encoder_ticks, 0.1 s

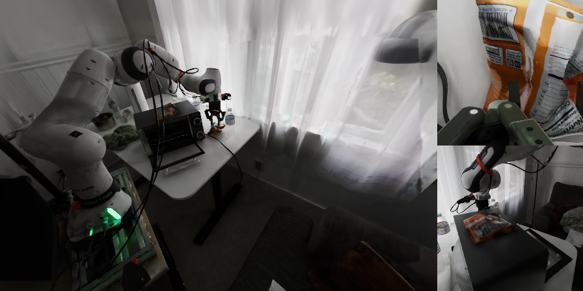R joints 36 53 -21 -77 20 125 157, 675 249 67, -6 -1 -100, 56 -83 -3, 47. Camera 154 -578 657, 42 66 -62, 81 -58 -7
2453,2656,1804,1167,2279,3465,3831,47

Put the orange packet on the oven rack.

2453,2659,1803,1170,2280,3460,3831,47
